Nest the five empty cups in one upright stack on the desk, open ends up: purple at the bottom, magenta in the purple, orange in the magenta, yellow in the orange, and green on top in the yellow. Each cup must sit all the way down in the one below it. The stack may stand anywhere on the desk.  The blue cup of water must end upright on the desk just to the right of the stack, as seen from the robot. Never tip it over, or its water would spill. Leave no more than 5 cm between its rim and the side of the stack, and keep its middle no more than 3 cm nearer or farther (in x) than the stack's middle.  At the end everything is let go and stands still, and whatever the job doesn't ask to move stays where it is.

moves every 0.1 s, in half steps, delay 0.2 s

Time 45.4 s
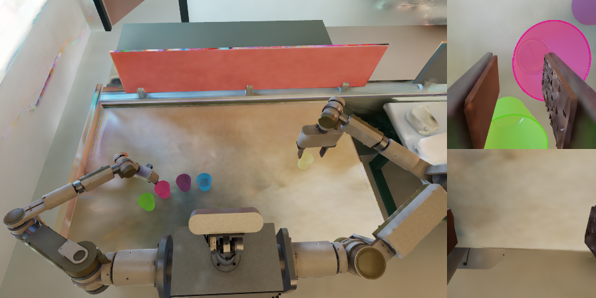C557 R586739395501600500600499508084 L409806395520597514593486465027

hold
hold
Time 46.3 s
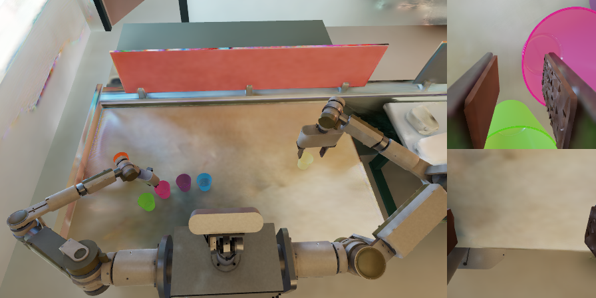C557 R586739395501600500600499508084 L411815396519597514593486466027

L503514501500498500474
L503506501500498500474
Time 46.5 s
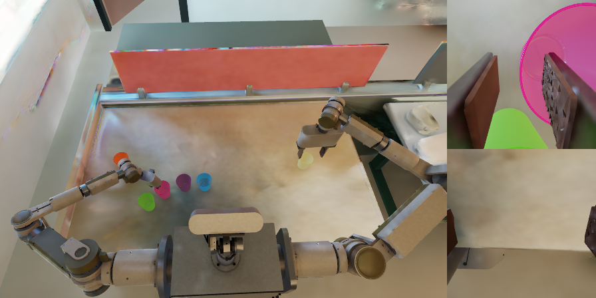C557 R586739395501600500600499508084 L411818396519597513593486466027

L500502500500500500494
hold
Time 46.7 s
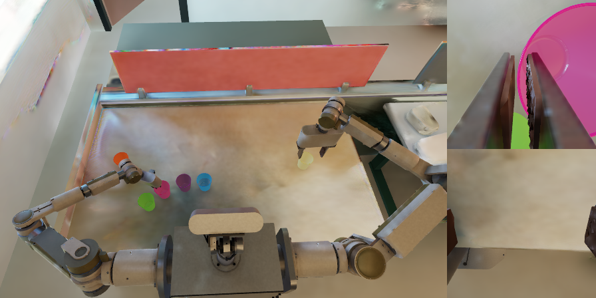C557 R586739395501600500600499508084 L411819396519597514593487467004

hold
hold
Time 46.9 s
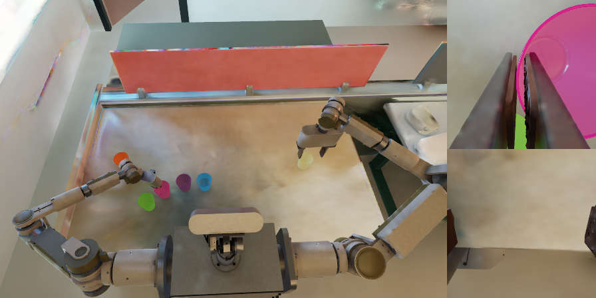C557 R586739395501600500600499508084 L412819396519597514593487467004

L500486500
L500472500
L506442501
L507418503500496500497
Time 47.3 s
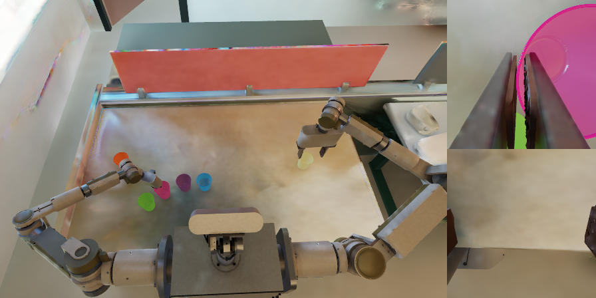C557 R586739395501600500600499508084 L412817396519597513593486466004

L522400510500492500497
L538394516502490499497
